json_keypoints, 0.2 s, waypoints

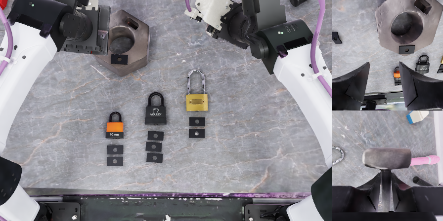R 451 -157 142, 50 31 -81, 84 -40 37, 22. L 398 171 147, 31 -3 -95, -9 -100 0, 59. Camera 142 -6 851, 15 0 -99, 1 -100 0
{"right": {"points": [391.6, -194.9, 239.3, 433.9, -148.9, 134.8, 469.0, -165.5, 150.0]}, "left": {"points": [360.9, 174.3, 260.9, 394.2, 131.8, 146.6, 401.6, 210.7, 146.9]}}

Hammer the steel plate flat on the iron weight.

{"right": {"points": [392.9, -215.3, 187.7, 412.6, -168.3, 78.5, 430.9, -176.4, 80.2]}, "left": {"points": [360.7, 144.3, 252.5, 397.6, 103.3, 138.8, 401.0, 183.0, 139.1]}}
